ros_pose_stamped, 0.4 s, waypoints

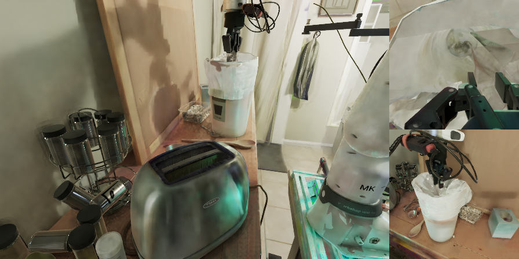R 377 -339 322, 0 2 -100, 29 96 2, 30. Camera 261 494 407, 29 -86 -43, -95 -31 -2
pose: {position: {x: 0.3775, y: -0.3391, z: 0.3224}, orientation: {x: -0.145, y: -0.989, z: -0.011, w: 0.003}}
gripper: {position: 0.0302}

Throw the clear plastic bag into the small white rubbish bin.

pose: {position: {x: 0.3755, y: -0.3483, z: 0.2553}, orientation: {x: -0.129, y: -0.992, z: -0.003, w: -0.001}}
gripper: {position: 0.0000}
